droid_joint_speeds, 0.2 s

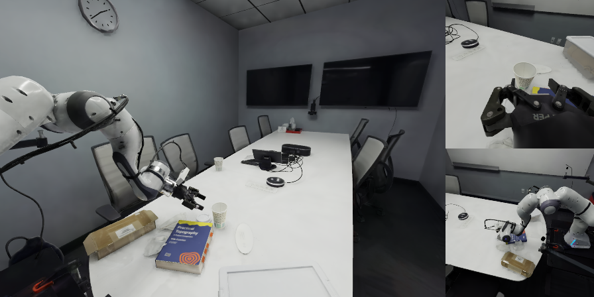R joints 17 58 -7 -92 -86 128 -38, 712 -21 143, 45 -74 -49, -85 -53 2, 88. Camera 99 -537 662, 81 52 -28, 54 -84 -2

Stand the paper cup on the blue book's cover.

[0.01, 0.02, 0.00, 0.02, 0.01, 0.00, -0.01, 0.00]
